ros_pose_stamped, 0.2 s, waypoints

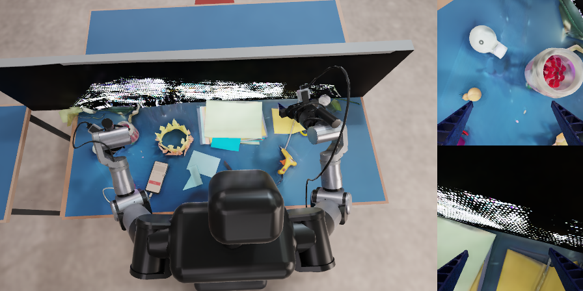R 542 -310 228, 80 23 -55, 27 -96 -1, 103. L 402 491 152, 27 36 -89, 83 -56 2, 103. Camera 47 25 1209, 29 0 -96, -4 -100 -1
right_pose: {position: {x: 0.5423, y: -0.3099, z: 0.2282}, orientation: {x: -0.872, y: -0.120, z: -0.469, w: 0.069}}
right_gripper: {position: 0.1034}
left_pose: {position: {x: 0.4022, y: 0.4912, z: 0.1517}, orientation: {x: -0.858, y: -0.457, z: -0.210, w: 0.101}}
left_gripper: {position: 0.1034}

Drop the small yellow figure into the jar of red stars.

left_pose: {position: {x: 0.3977, y: 0.4972, z: 0.1499}, orientation: {x: -0.850, y: -0.476, z: -0.198, w: 0.103}}
